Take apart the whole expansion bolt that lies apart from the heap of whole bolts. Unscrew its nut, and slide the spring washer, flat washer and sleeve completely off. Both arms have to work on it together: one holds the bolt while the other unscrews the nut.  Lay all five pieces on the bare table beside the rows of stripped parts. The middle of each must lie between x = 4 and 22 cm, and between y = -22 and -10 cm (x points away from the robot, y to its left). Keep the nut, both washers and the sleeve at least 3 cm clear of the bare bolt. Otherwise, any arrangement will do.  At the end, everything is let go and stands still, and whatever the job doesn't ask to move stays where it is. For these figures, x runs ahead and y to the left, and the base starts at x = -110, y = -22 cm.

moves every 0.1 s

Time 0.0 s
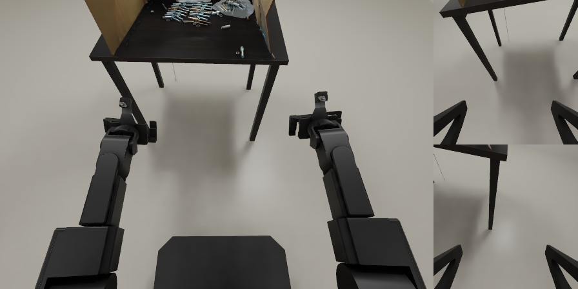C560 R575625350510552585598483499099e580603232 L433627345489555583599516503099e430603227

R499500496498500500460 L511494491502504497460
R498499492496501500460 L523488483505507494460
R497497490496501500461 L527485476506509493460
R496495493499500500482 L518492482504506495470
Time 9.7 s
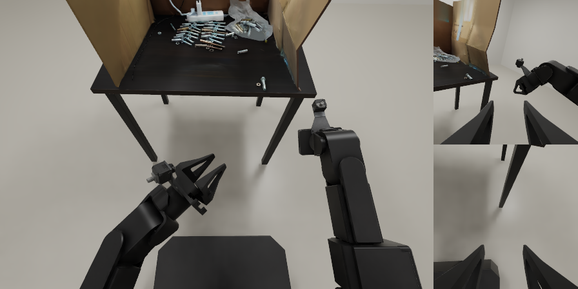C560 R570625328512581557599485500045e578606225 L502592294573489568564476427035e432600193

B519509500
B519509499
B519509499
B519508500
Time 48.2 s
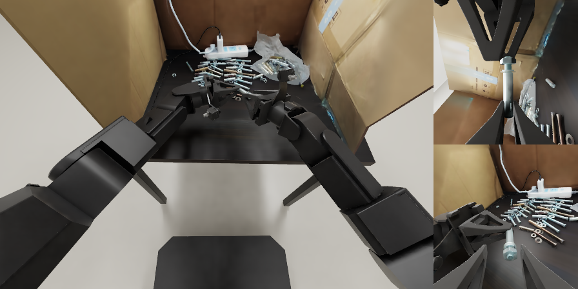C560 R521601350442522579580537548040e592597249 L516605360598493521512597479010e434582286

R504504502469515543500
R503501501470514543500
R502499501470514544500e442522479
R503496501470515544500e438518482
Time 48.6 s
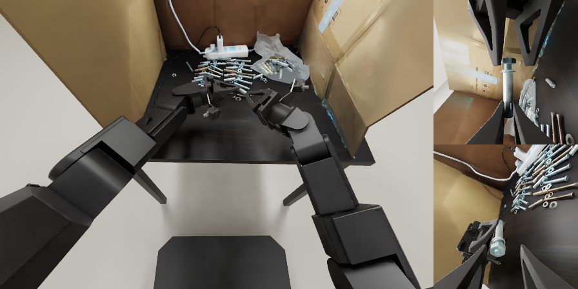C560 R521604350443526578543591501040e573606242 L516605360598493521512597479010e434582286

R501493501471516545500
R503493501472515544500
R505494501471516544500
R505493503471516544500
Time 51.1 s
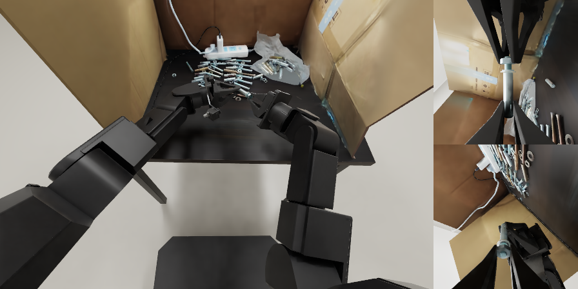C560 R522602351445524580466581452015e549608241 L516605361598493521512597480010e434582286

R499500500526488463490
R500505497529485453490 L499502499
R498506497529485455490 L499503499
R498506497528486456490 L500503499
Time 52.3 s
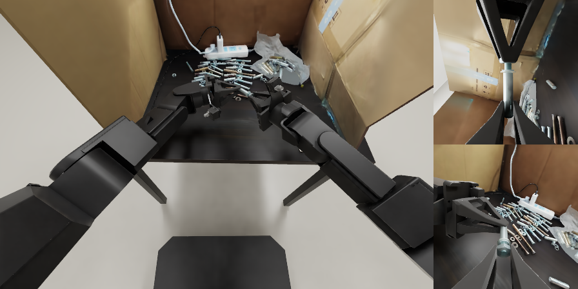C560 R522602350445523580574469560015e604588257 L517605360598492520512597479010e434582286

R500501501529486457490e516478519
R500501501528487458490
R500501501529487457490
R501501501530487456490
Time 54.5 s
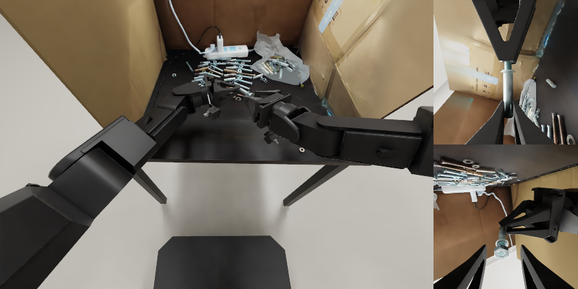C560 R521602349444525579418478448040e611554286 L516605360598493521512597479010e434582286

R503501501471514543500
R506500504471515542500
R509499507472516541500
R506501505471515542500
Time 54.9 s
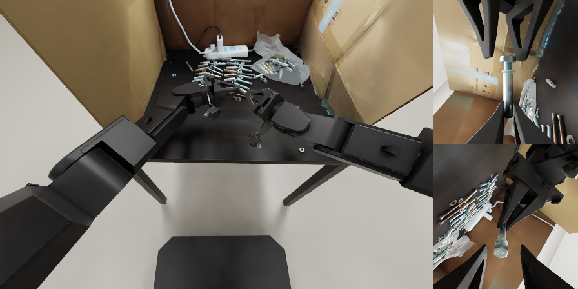C560 R522601349444525579447416489040e613565276 L516605360598493521512597479010e434582286

R504503503471514542500
R500502503471514543500
R499502502470514543500
R500502503471514542500
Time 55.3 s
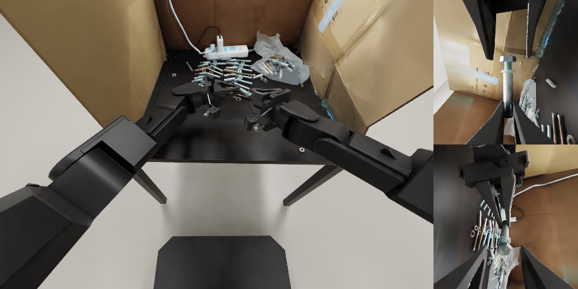C560 R523602349444525579511408537040e611576266 L516605360598493521512597479010e434582286

R500502502471514542500e483532475
R500502502471514543500e480533474
R500502501470515544500
R500503502470514542500
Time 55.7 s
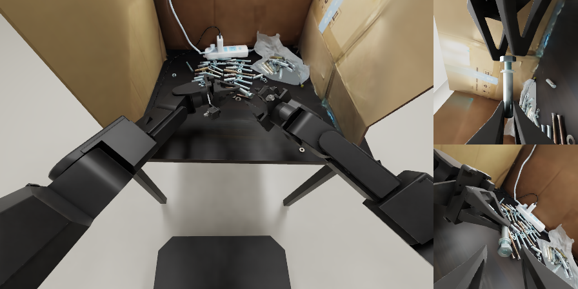C560 R522601349443524579568459561040e604588256 L516605360598493521512597479010e434582286

R500502503471514542500
R500503503470515543500
R500504501470514543500
R499503500470514543500
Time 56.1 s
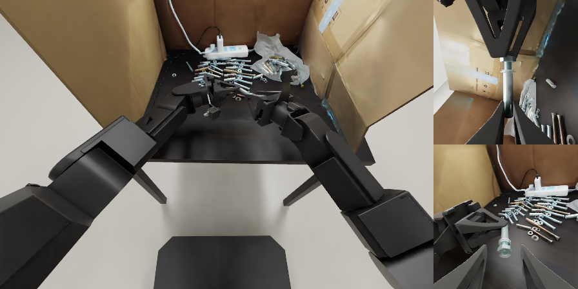C560 R523601350444524579581537546040e592598248 L516605360598493521512597479010e434582286

R500502501470515543500e451527476
R497498500471514544500e444525478
R497497500471514546500
R499493501472515545500
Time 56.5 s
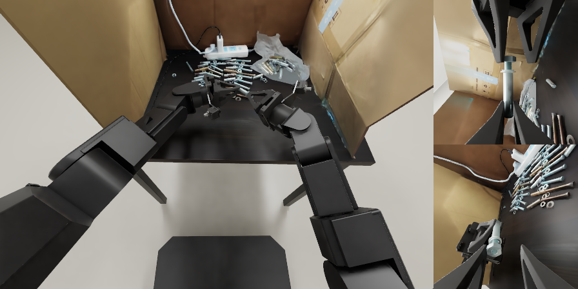C560 R523605350444526579542591499040e571607240 L516605360598493521512597479010e434582286

R499492501472515544500
R498492501472515544500
R500492502472515544500
R502493503472515544500e446496509
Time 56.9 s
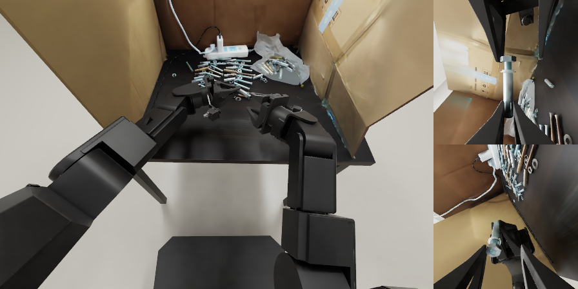C560 R521605348443526578475585453040e549609238 L516606360598493521511597478010e434582286

R503491505486510525500e472496508
R504491505499504505500
R501494503
R501493503
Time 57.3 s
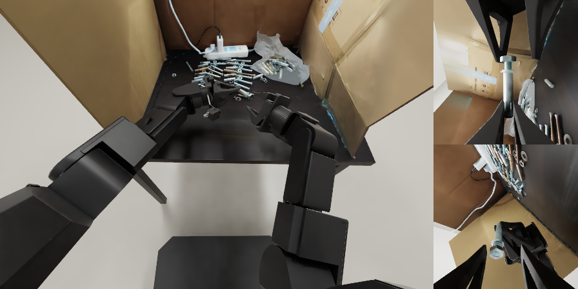C560 R522605349444525579461576448040e543608239 L516606360598493521511597479010e434582286

R501494503
R501493503
R501495503
R500497502
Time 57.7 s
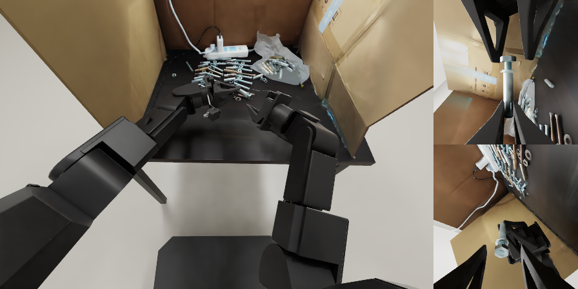C560 R522603350444524579461577449040e543608240 L516606360598493521511597479010e434582286

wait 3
R499499500
R499498501499499500500
R499498501499499500460e510501503
R500498502500500500460e510501502
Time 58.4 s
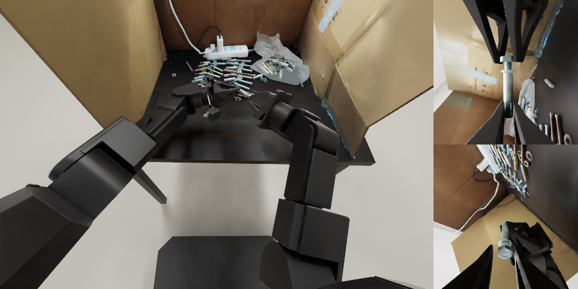C560 R522603350444525579461576448020e543608241 L516606360598493521511597479010e434582286

R500501499501498499475
R502501499501499499486
R502502499500500499486
R502502499500500499486
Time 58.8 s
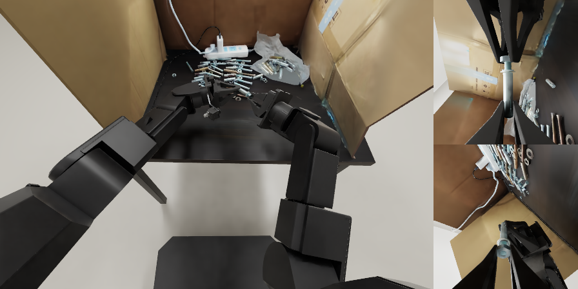C560 R522602350444525579462577448015e547608241 L516605360598493521512597479010e434582286

R501502499513494481490
R502501500526488462490
R501505497529485454490 L500503499
R499507496529486455490 L500504499
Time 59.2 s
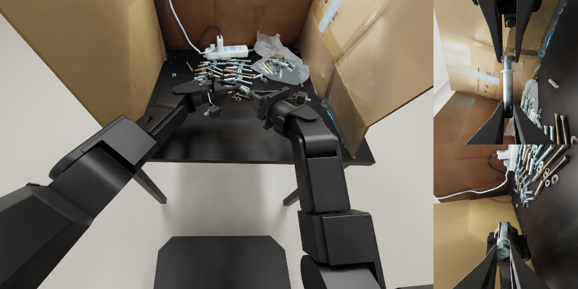C560 R522601350444524580515597481015e566607241 L517604361598492521512597480010e434582286

R498508497528486456490 L499504499
R499508497528486456490 L499504500
R499507499528485456490 L498504500
R500505501528486456490 L498503502
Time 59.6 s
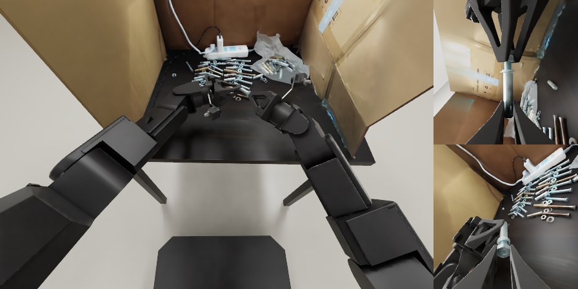C560 R523601350444524580570565530015e588601245 L517604360598492520512597480010e434582286

R501504502529487456490 L498502502
R500503501528486456490 L498502502
R501503501528486456490
R501502501529486457490e524477521
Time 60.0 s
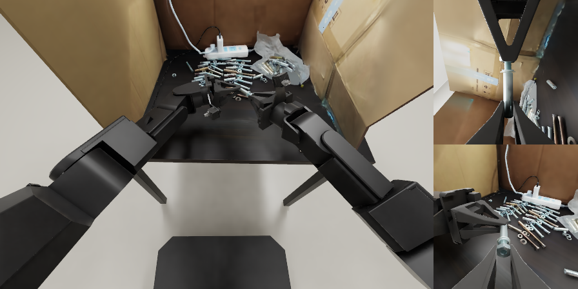C560 R523602350445525579580489559015e602591254 L516605360598492520512597479010e434582286

R502502502529487457490e520478519
R501502501529487458490
R502501501529486457490
R502501501529486457490
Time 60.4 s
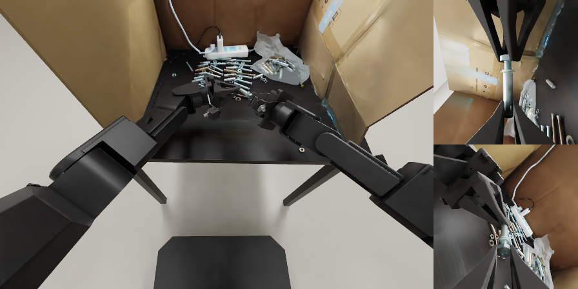C560 R523602350444525579537422551015e609581263 L516605360598493520512597479010e434582286

R501500501530487458490
R501500500530486458490
R501500499529486457490
R501499500529487457490
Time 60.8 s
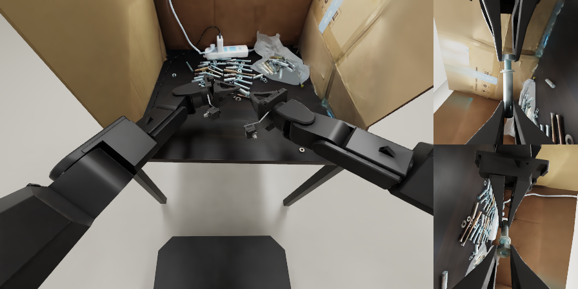C560 R523602350444525579470405509015e613570272 L516605360598493521512597479010e434582286

R501499500529487458490
R501500499529486458490
R501500499530486457490
R501500499530486457490e498476521
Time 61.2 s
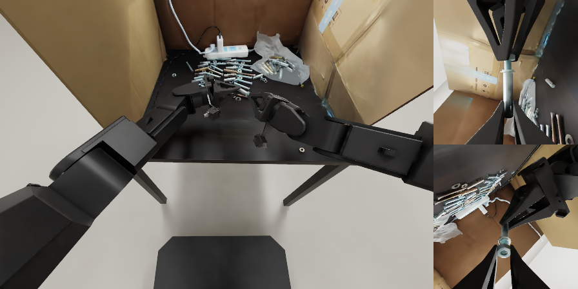C560 R523602350444525579423450461015e613560281 L516605360598493521512597479010e434582286

R501500499529486457490e496476521
R501501500528487458490
R502501500516493476526
R501502501503498494526
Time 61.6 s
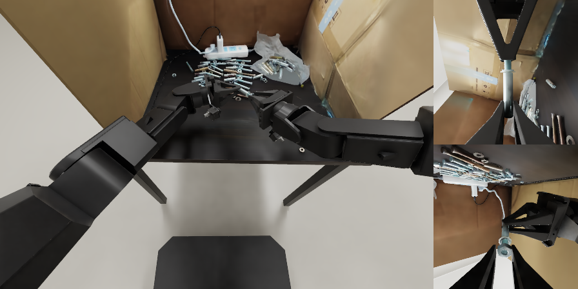C560 R523602350445525579419503442027e611552288 L516605360598493521512597479010e434582286

R500502501500500500522
hold
hold
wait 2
R499501500487505518500
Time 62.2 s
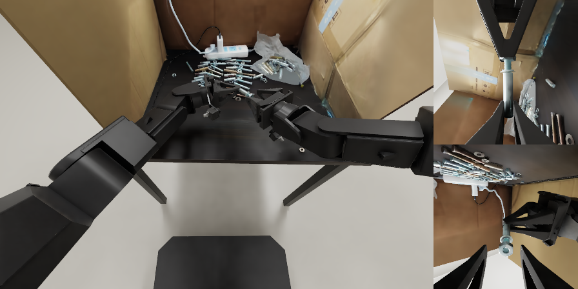C560 R523602350444526579418496443039e611553287 L516605360598493521512597479010e434582286

R499500499475511536500
R503497502474514540500
R505501502472514539500
R507501505472515539500
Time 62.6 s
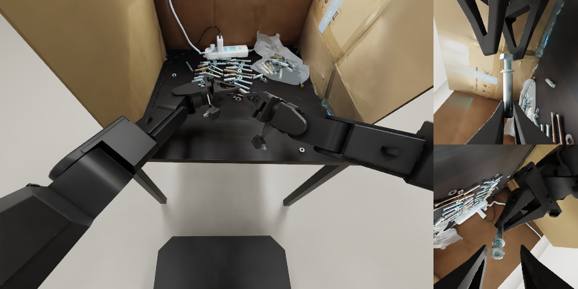C560 R521601349442526577433430474039e613562278 L516605360598493521512597479010e434582286

R506501505473515539500
R504503504473515539500
R500503502473514540500
R499502502473514540500
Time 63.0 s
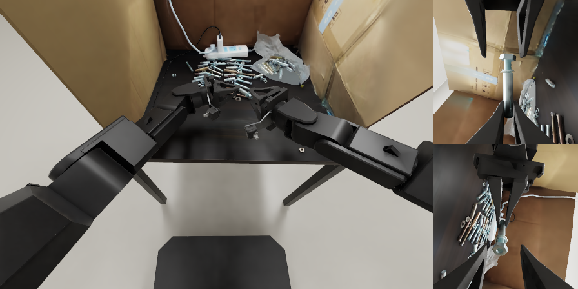C560 R523601349443525579485403520039e613572269 L516605360598493521512597479010e434582286

R501503502472514540500
R501502502472513540500
R501502502472513540500
R502503503472514540500e480531475
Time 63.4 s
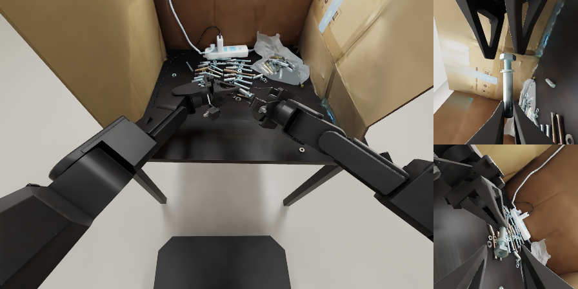C560 R522600349442524578546431556039e608582261 L516605360598493521512597479010e434582286

R501504502472515539500e476532474
R501505501471515540500
R501504501472514540500
R503503502472514540500
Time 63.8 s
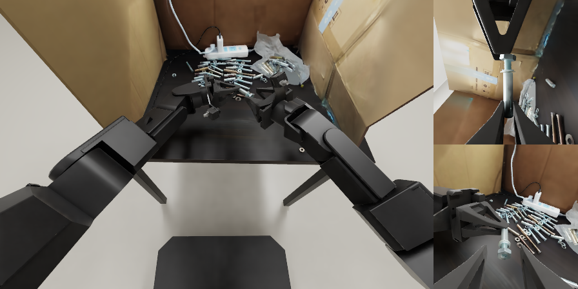C560 R522600349442524578580498560039e599593252 L516605360598493521512597479010e434582286

R501504501471514540500
R501505501471514540500
R499502500472514541500
R500501500472515540500
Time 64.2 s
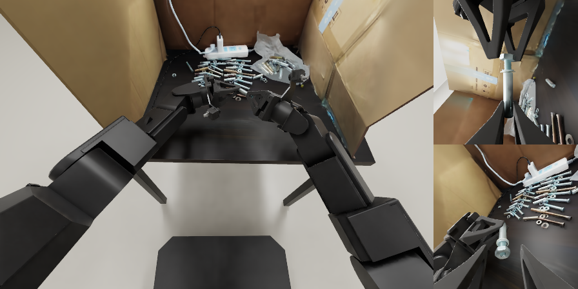C560 R523602350444526579570566528039e584602244 L516605360598493521512597479010e434582286

R499500499472514541500
R498495499473514542500
R500494500473515541500e440513489
R500494500474515541500e441508493
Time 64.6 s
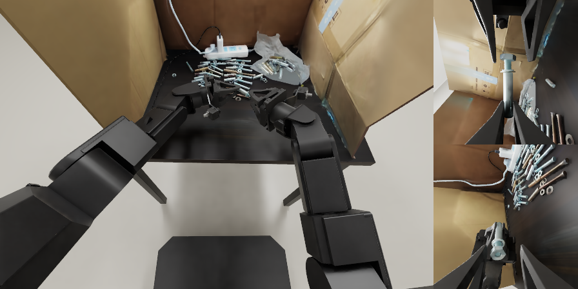C560 R523604350444527578519596480039e564608240 L516605360598493521512597479010e434582286

R500493500474515542500
R502494501486509524500
R504491504499504507500
R504495502
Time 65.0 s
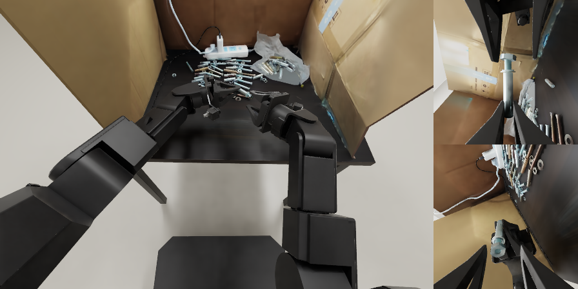C560 R522604349443526578487591461040e550609239 L516605360598493521511597479010e434582286

R503496502
R503496502
R503496502
R503496502
R502497502
R502499501
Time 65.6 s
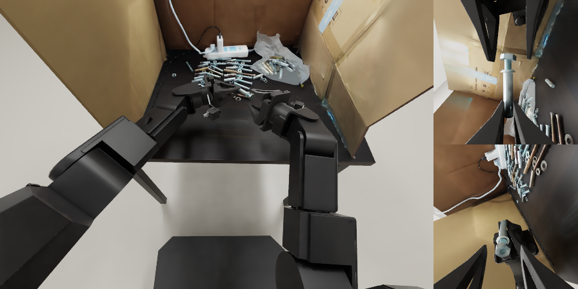C560 R522602349443525579487591462040e551609239 L516605360598493521511597479010e434582286

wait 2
R501500500
R502500500
R502500501500500499461
R501500501500500499461e509500501
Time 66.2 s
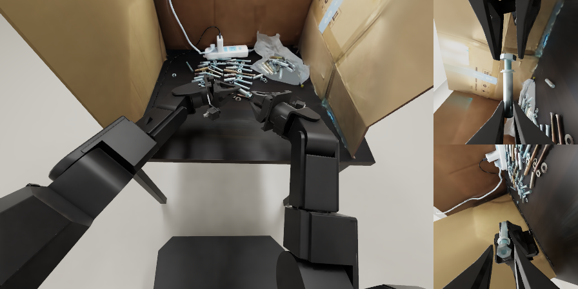C560 R523602350444525579487592462021e551609239 L516605360598493521511597479010e434582286

R500500500500500500476e508500501
R500500500500500500485
R499500500500500500485
R499500500500500500485
R499500500513494482490
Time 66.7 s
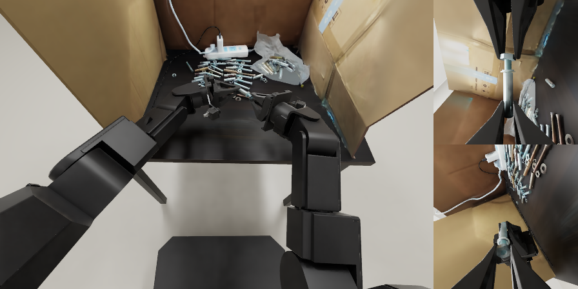C560 R523602350444525579492594466016e556608239 L516605361598493521512597480010e434582286

R499500500526488463490
R501505497529485455490 L500503498
R499508496529486455490 L500505498
R499509497528486456490 L500505498
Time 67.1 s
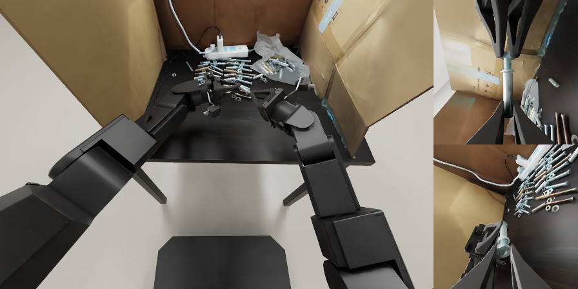C560 R524600350445523580554583513016e577605241 L516604361597492521512597480010e434582286

R499509498527486456490 L500505498
R498508500528485456490 L500502500
R497511498527485456490 L500498501
R500514498526487456490 L500497501
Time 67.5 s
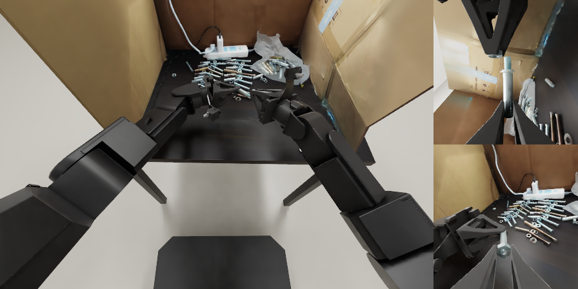C560 R524599350445522580583519552016e595596249 L516606360597493521512597479010e434582286

R499511498526487457490 L501497501
R499510499527486456490 L501497501
R500509499527486456490
R501509499527486456490e519478518
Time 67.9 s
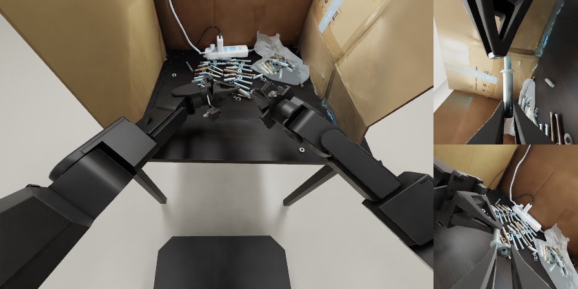C560 R523599350445523580559442557016e606586258 L516606360597493521512597479010e434582286

R500509498527486457490e516479517
R499507498527487458490
R500507497528486456490
R500507497527486457490
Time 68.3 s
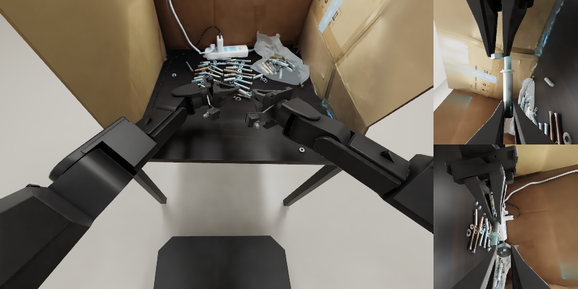C560 R524600351445523580497403526016e611577266 L516606361597493522512597479010e434582286

R500507497527486457490
R499506496528486457490
R499506496527486457490
R499506495527486457490
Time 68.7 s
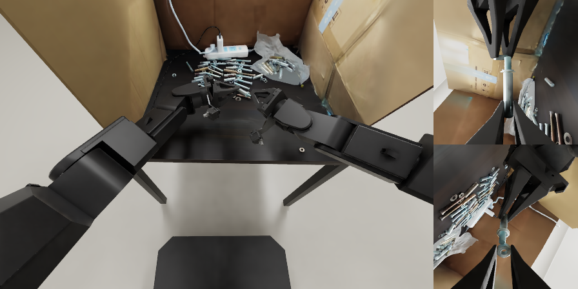C560 R524600351445523580436426478016e614566275 L516606361597493521512597479010e434582286

R499505495528486457490
R499506495527486457490
R499507495527486457490
R502505492514492475490
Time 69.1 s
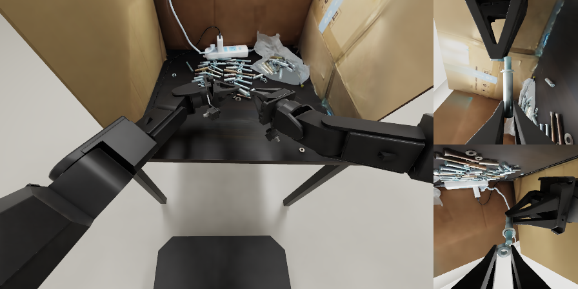C560 R524599351445522580417489446016e613556283 L516606361597493521512597479010e434582286

R504507489500498494490
R506506489
R506506491
R506507490
